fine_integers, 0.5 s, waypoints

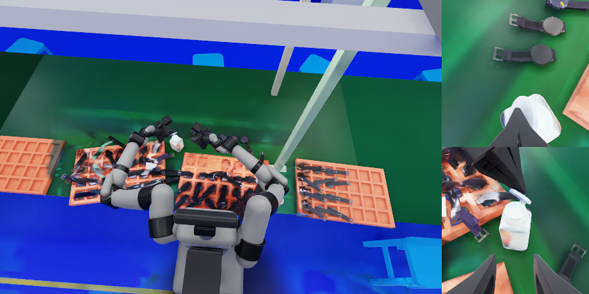R 483 142 205, 28 81 -52, 95 -32 0, 30. L 533 269 152, 41 -62 -67, -83 -55 0, 0. Camera -126 -37 1303, 46 2 -89, 9 -100 2
48336,14161,20519,-18949,-13503,-10673,2974,53344,26893,15190,22596,-12102,10042,0

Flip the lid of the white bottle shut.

48335,14163,20519,-18944,-13508,-10666,3000,52373,26266,14650,22634,-12042,10131,0
